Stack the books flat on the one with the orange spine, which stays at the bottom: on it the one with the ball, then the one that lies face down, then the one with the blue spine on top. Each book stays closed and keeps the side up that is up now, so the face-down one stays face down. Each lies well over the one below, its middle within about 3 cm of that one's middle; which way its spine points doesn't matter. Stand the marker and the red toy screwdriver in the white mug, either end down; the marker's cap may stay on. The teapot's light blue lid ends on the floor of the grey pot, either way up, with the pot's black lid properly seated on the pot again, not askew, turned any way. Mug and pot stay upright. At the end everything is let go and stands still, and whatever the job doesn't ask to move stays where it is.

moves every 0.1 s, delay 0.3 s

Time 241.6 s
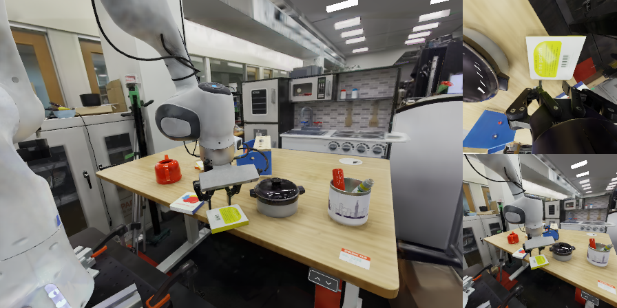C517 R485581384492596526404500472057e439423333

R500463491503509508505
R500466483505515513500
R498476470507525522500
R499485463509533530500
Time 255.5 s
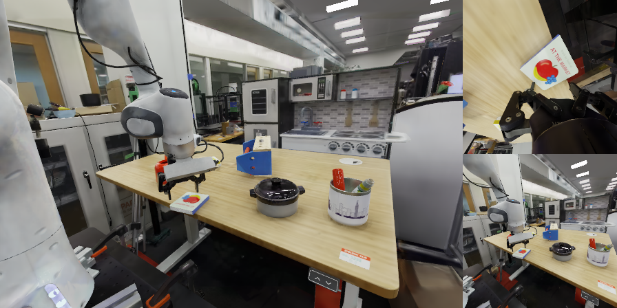C517 R453581402487596524411499455088e429423341

R500508511500497500500
R499508510
R499507507
R500505503
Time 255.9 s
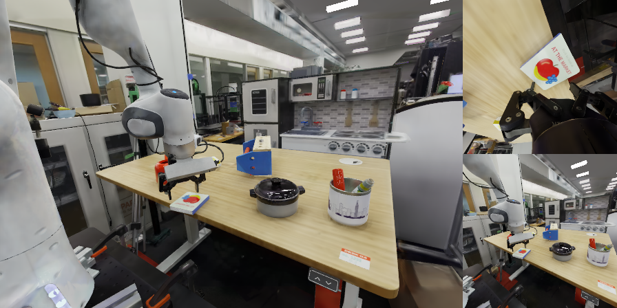C517 R453581403487596525411500455088e430424343

R501502500
R502499499
R502497498
R502497498
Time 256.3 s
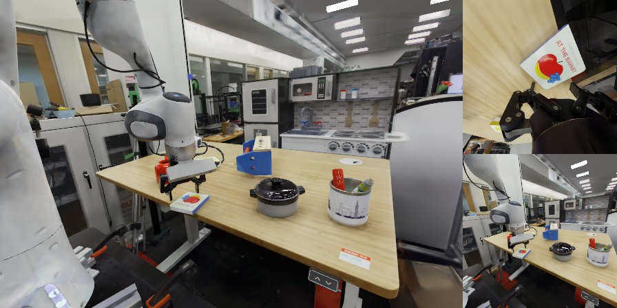C517 R453584405486596524412499453088e431425345

R501497498
R500497499
R500496499
R499496499
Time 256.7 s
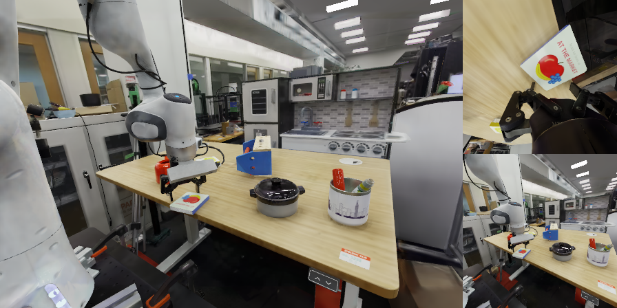C517 R453584405486596524412499453088e432426345

R499496499
R499497499
R499497499
R501496497
